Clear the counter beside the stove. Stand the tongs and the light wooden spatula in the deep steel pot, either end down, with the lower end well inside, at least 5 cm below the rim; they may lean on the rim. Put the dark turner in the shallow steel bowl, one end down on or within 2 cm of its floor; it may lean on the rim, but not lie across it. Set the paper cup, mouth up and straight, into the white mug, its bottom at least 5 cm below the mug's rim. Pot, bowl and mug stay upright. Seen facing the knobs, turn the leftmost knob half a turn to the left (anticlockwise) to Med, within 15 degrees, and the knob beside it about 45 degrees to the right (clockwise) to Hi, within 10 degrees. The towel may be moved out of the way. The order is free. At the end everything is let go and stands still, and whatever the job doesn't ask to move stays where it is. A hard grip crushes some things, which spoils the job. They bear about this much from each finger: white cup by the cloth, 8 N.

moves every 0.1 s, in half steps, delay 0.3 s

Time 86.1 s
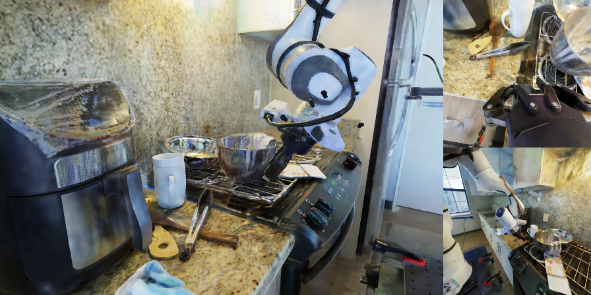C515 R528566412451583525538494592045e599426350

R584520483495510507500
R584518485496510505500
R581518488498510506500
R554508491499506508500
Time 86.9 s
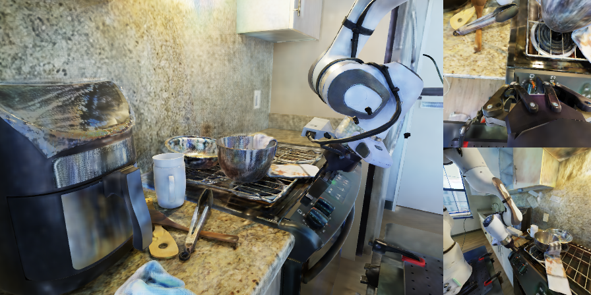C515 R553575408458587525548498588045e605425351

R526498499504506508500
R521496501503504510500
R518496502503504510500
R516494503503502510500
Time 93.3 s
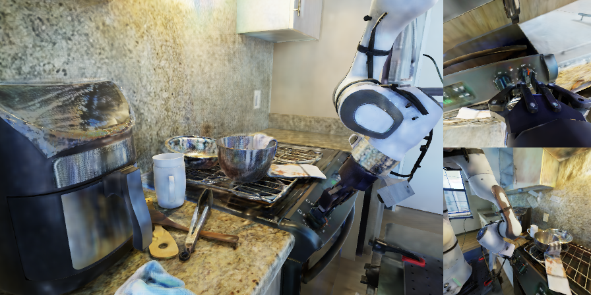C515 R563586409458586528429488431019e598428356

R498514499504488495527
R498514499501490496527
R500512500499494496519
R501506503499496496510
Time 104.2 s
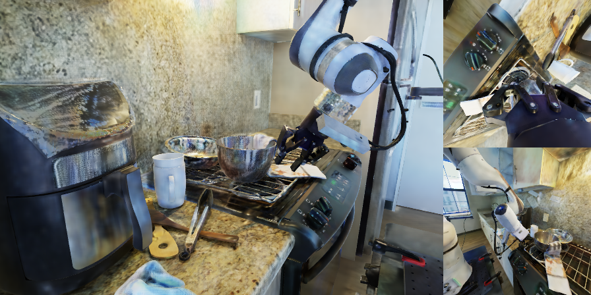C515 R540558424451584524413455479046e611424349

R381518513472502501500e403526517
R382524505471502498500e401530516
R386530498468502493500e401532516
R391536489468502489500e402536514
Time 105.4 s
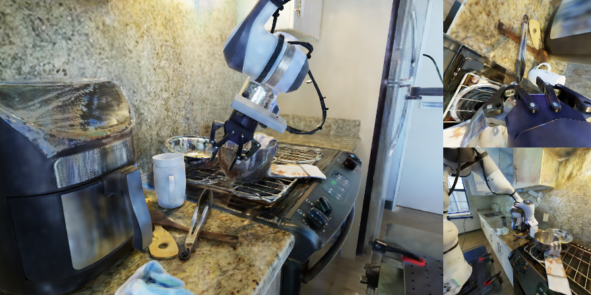C515 R499558421454589496411454498046e587431352

R473564476482510468500e432546508
R480560478485510469500e436544507
R487558483487510470500e442542507
R491552484488508474500e449538507
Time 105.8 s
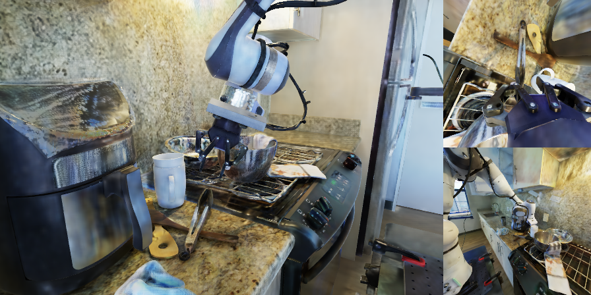C515 R492563417468594490405468506046e579435352

R493548485491508478500e457534508
R496542488491506484500e463528508
R498536489492504487500e470524506
R500532487491502490500
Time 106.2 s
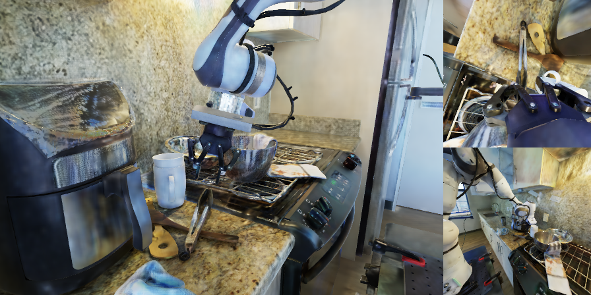C515 R490566415477597488403479511046e574438352

R500530487491500490500
R502530488492500493500
R502530488492500493500
R501528492494500494500
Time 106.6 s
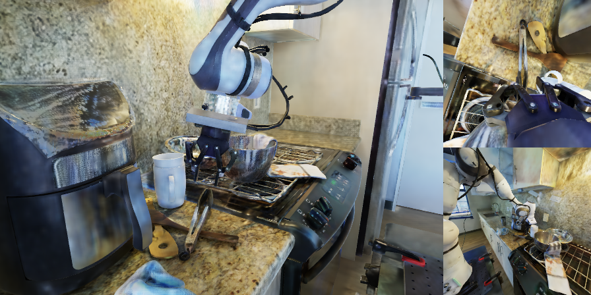C515 R490568415481597488403482514046e572440352

R499522496495500496500
R496512499
R497502501
R497496501
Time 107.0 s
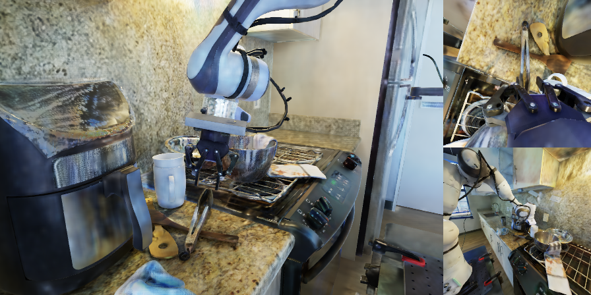C515 R490571413484598486402486514046e570441352

R498492499
R499494497
R500496494
R500496494
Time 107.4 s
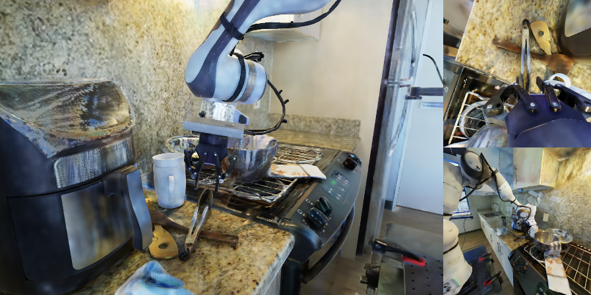C515 R490572414485598485402487514046e569442353

R502496494
R503496497
R503496497
R503496497
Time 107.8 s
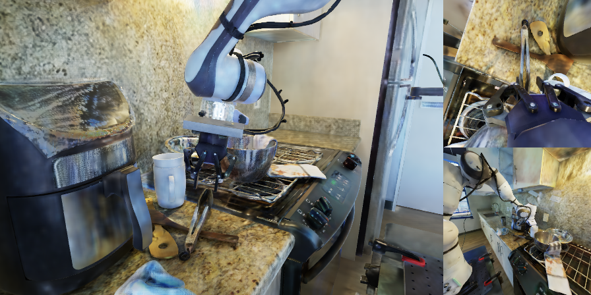C515 R489572414484598485402487514046e569442353

R501520498500498500511
R496544499500498500511
R496560501500498500509
R494572504
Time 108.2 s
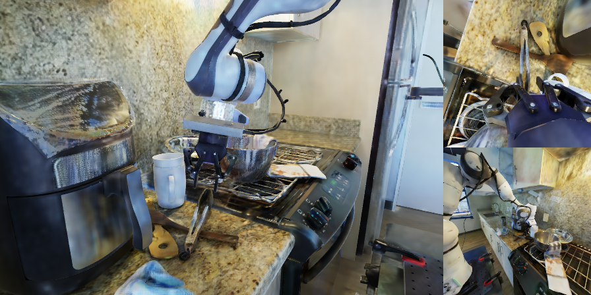C515 R489572414484598485402486514047e569442353

R494568511
R490558516506498500500
R487544519508498501500
R484534520508498501500
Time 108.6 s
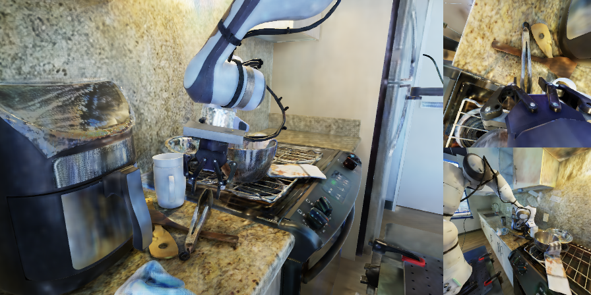C515 R489577411484597482402487515057e567444354

R486526523508498501500
R486522521508498501500
R488520521508498501500
R488520521508498503500
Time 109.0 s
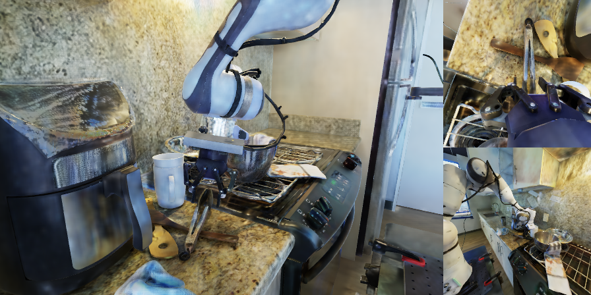C515 R490581411485597481402487515057e565446354

R490520522508498503500
R490520522508498501500
R491518518506498500460
R494514511504500499460
R496508505502500501460
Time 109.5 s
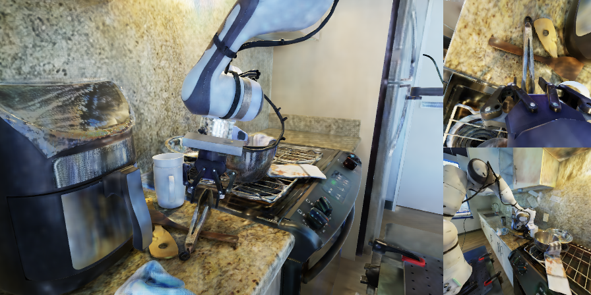C515 R489582411484597482402486514057e564447355

R497500501500500500460
R500498500500500500463
R502498501500500500463
R503498499500500500463
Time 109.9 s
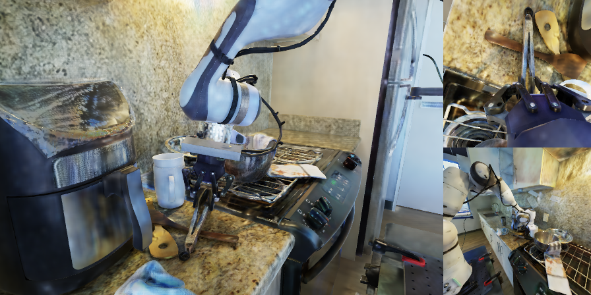C515 R488585413484598485402486513037e562449355

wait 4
R503490499
R504484499
R506468500
R511454500
R521424501
R533402497
R550378490
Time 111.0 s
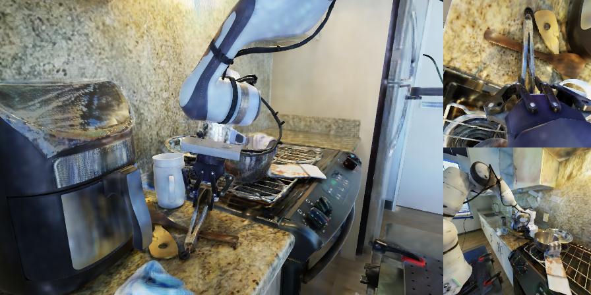C515 R488584414484598485402486513037e563448355

R565362483493500495490
R558392474493502495490
R547428470492502497490
R535464466493502495490
